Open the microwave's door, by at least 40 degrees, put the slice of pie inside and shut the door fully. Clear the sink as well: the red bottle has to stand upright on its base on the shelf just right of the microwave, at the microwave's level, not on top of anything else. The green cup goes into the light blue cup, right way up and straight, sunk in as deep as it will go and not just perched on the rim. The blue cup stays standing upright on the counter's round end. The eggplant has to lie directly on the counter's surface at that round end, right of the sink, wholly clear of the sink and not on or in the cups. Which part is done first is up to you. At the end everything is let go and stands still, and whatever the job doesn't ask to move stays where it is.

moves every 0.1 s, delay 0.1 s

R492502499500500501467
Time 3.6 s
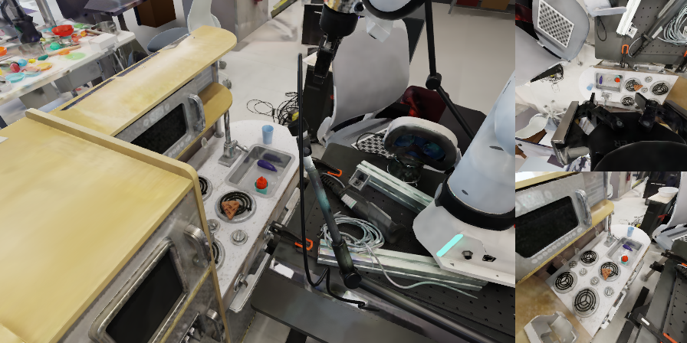C544 R541585425496597524462521410088e627478336

R484504498499500502467
R462509495499501505470
R441513493498501508480
R423518492497502510489
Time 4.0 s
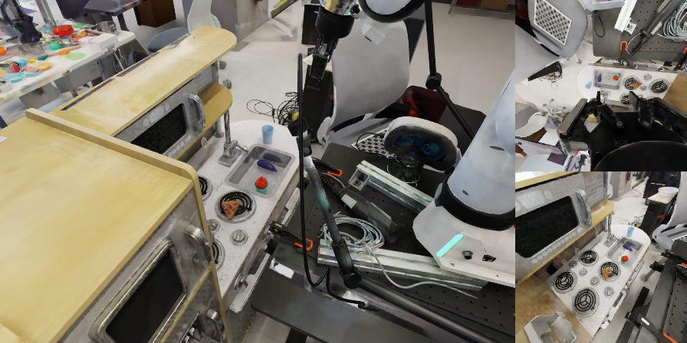C544 R536586423492597524461519410062e625477338

R412520492496502510500
R407522494495502510500
R404524495495502510500
R404524497495502510500
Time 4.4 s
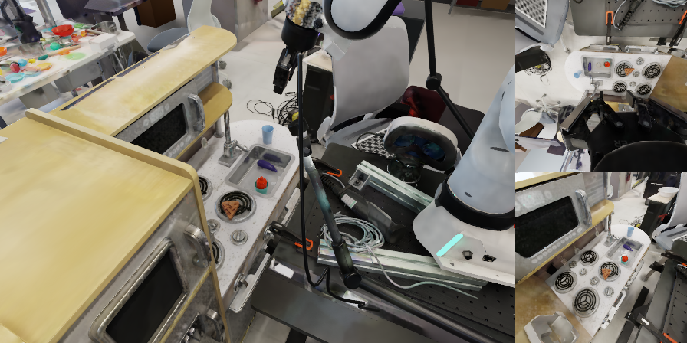C544 R513590419481596521459512410055e612475347

R404525497496502510500
R411523499496502510500
R418521500497502509500
R429520506497502507500
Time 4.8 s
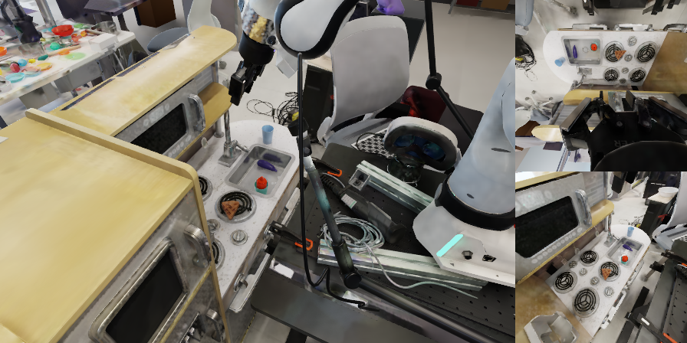C544 R488597416471594518458504409055e593476357

R438518511498502505500
R446516516499502503500
R451515518
R460512516
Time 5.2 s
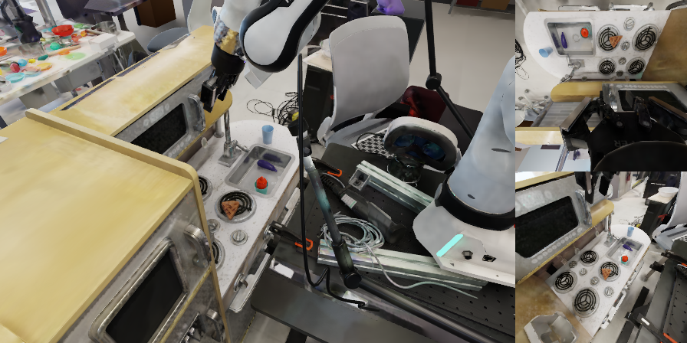C544 R473602418467593517457501410055e580480363

R468509514
R478506509
R485502506
R489499504
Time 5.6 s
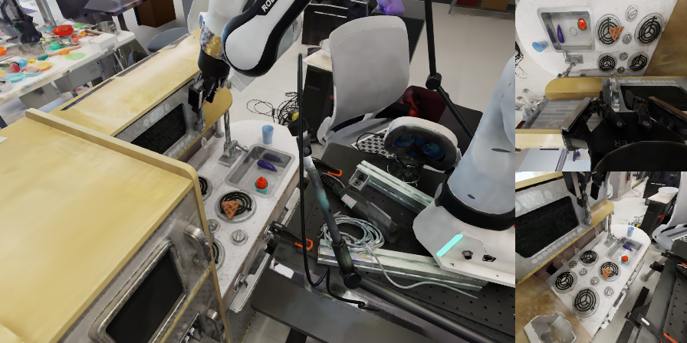C544 R466605421467593517456501410055e573483366

R491498503
R492498502
R493498502
R494499501
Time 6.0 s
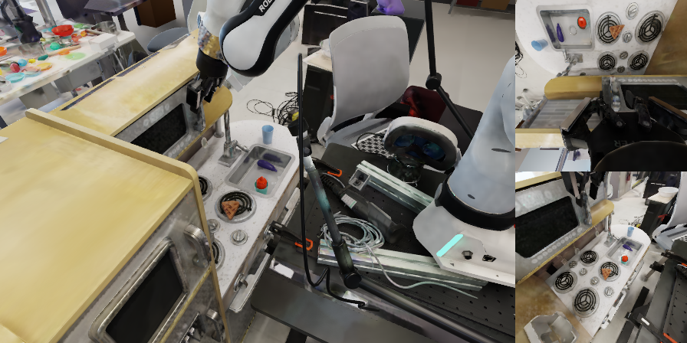C544 R465605421467593517456501410055e572484367

R495500500
R497500500
hold
hold
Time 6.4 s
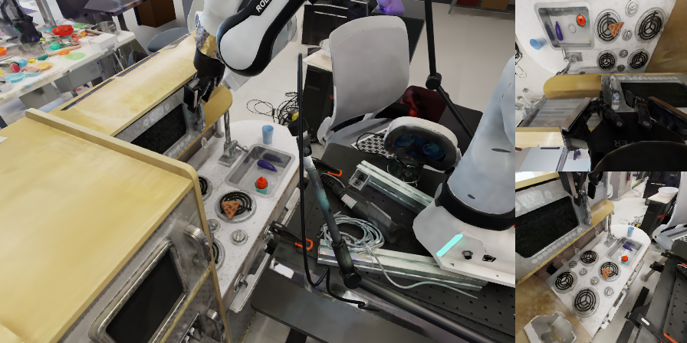C544 R463605422466593517456500410055e571484367

hold
hold
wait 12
R502500499500500500460
R502500499500500500460
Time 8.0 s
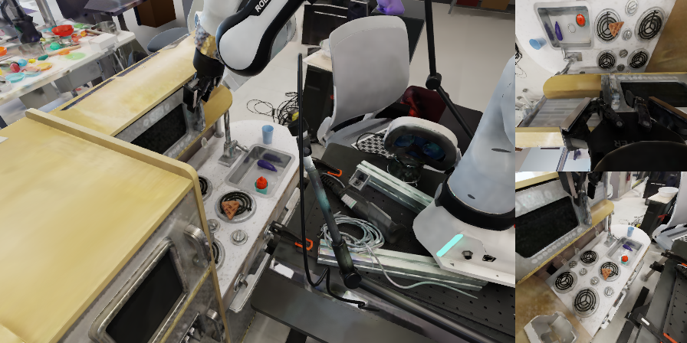C544 R463605422466593517456500410054e571484367

R502500499500500500460
R502500499500500500460
R502500499500500500467
R502500499500500500476
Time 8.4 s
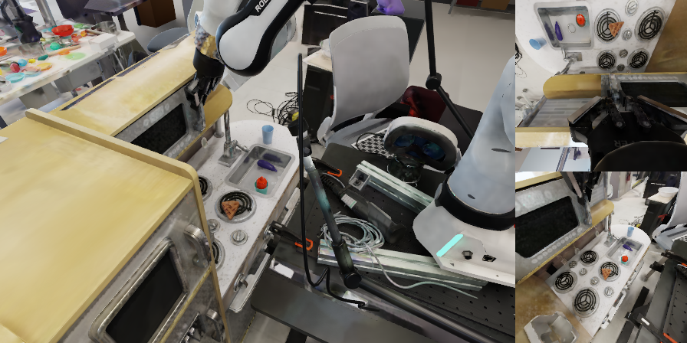C544 R463605422466593517456500410023e571484367

R502500501500500500480
R502500501500500500479
R502500501500500500479
R502500501
R502500501
R502500501
R502500501
R506500498499502499490
R510500495499503499490
R520500487498508497490
R530500479498513496490
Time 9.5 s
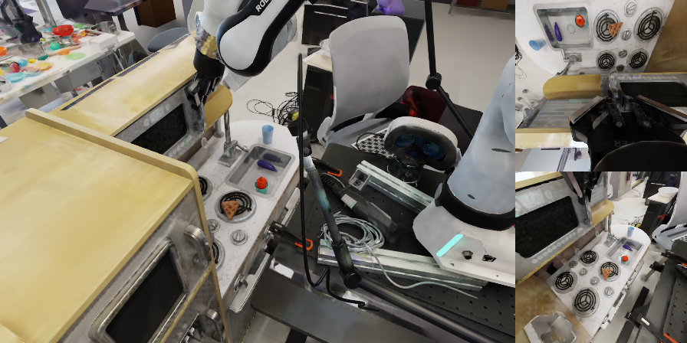C544 R464605421466593517454499411021e572484366

R539500470497517494490
R543500464497519493490
R542500461497519494490
R539500460497518494490
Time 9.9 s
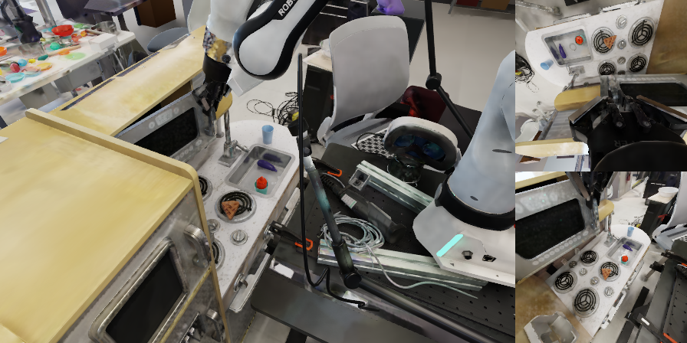C544 R473605414474595518440499420021e577481362

R533500463498515495490
R528499466498513495490
R520499474499509496490
R515499480500505497490
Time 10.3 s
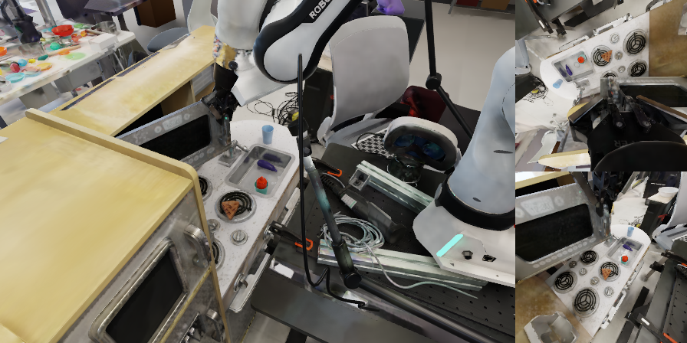C544 R482605404481597518427498432021e584478359

R509499488
R505499492
R503499495
R503499496
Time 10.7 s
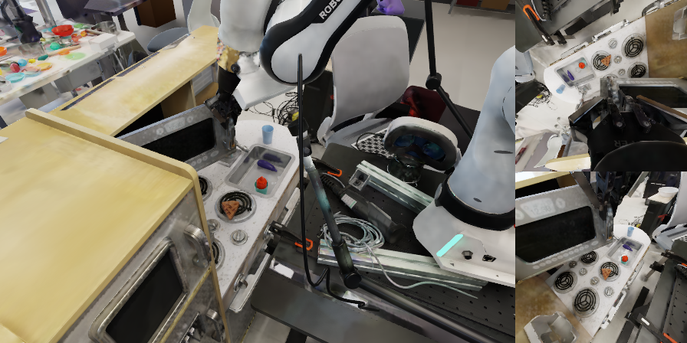C544 R484605401483597517424498435021e586477357

R502499497
R502499497
R502499497
R501499498
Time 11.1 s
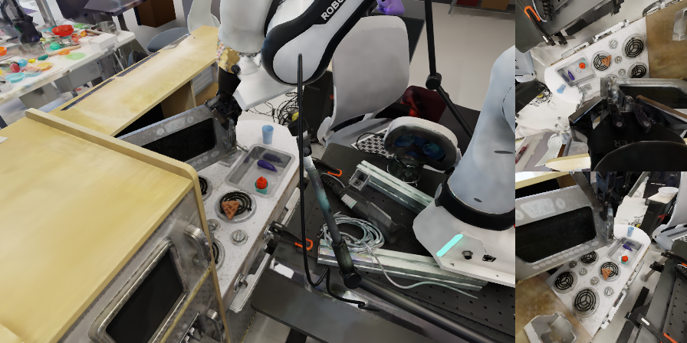C544 R485605401483597518424499435021e586477357

hold
hold
hold
hold
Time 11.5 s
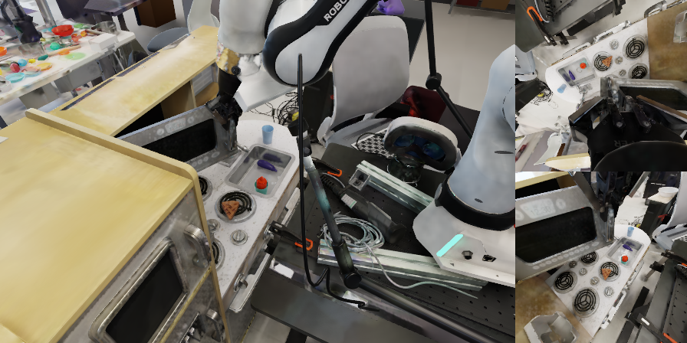C544 R485605400484597519425500434021e587477357

hold
R499499501500500501540
R499499501500500501540
R499499501500500501540
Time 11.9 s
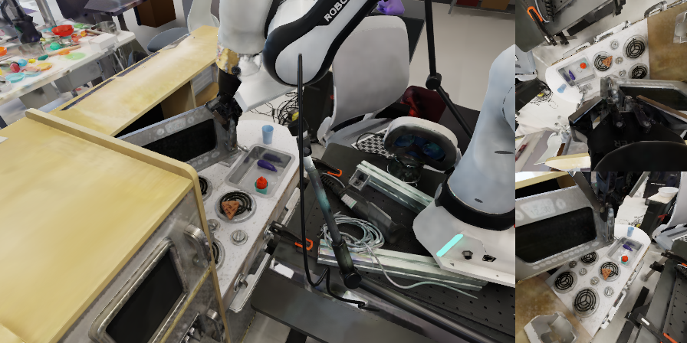C544 R485605400484597519425501434026e587477357

R499500501499501501540
R499501502499501500540
R499501502499501500540
R499502501499501500532
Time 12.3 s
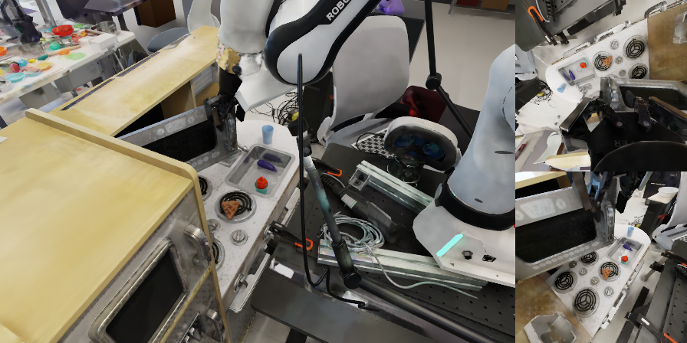C544 R485604400484597519425501433061e587477357

R498502501499501500523
R498502500499501500514
R498502500500501500505
R498501501
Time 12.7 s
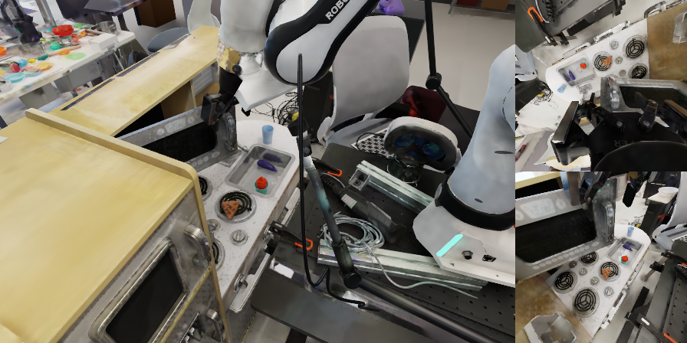C544 R485605400484597519425500434089e587477357

R498501501
R498501501
R498501501
R498501501
R498501501
R498501501
R498500502500498500500
R498499503500495500500
R499497505500488500500
R500494508499482500500
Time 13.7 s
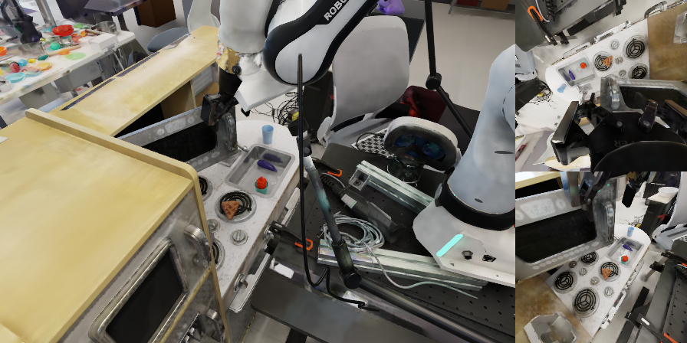C544 R485605401484597519426501432089e587477357

R501492510499477500500
R501490512499474500500
R502488512499472501500
R502488512499471501500
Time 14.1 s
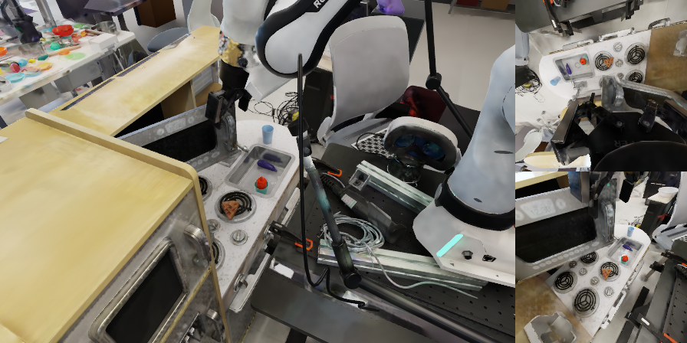C544 R485604403483598514442501418089e587477358

R502488511499470501500
R502489509500469501500
R502491508500468500500
R502492506500467500500
